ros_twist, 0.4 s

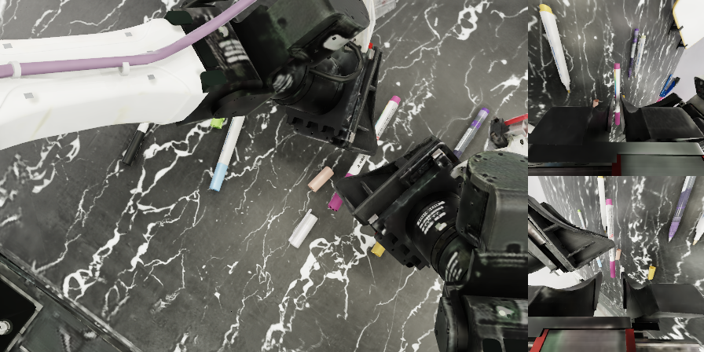R 325 -11 83, 35 60 -72, 0 -77 -64, 38. L 379 21 65, 39 -54 -75, 9 -78 61, 9. Camera 178 -4 760, 15 12 -98, 58 -82 -2

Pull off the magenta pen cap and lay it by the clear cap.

right_twist: {linear: {x: -0.001, y: 0.007, z: -0.007}, angular: {x: 0.00, y: 0.00, z: 0.00}}
right_gripper: {position: 0.038}
left_twist: {linear: {x: -0.002, y: 0.000, z: -0.001}, angular: {x: 0.01, y: 0.00, z: -0.01}}
left_gripper: {position: 0.000}
